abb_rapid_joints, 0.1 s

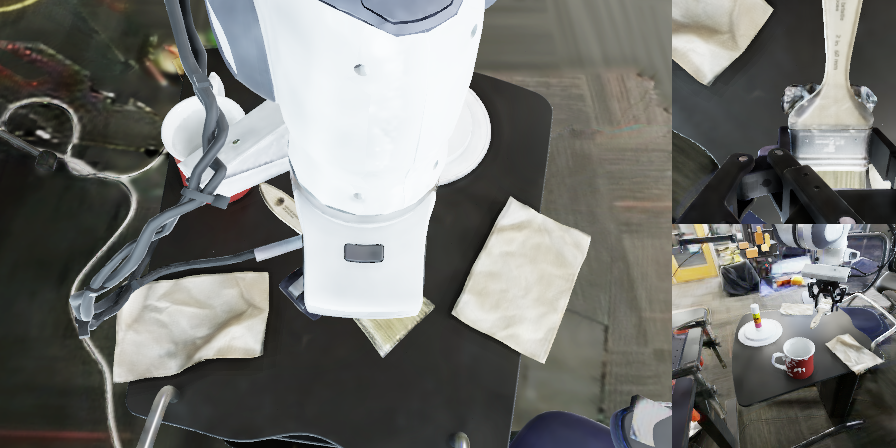R joints -17 51 26 -98 -31 142 -20, 650 80 102, -1 1 -100, -70 71 2, 59. Camera 822 62 560, -45 0 -90, -3 100 1
MoveAbsJ [-17.2,51.1,25.8,-97.9,-30.7,141.9,-20.4], vmax, fine, tool0;
g_MoveTo 58.6;

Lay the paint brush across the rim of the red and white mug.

MoveAbsJ [-18.2,43.4,23.4,-107.8,-28.3,146.5,-7.5], vmax, fine, tool0;
g_MoveTo 18.7;
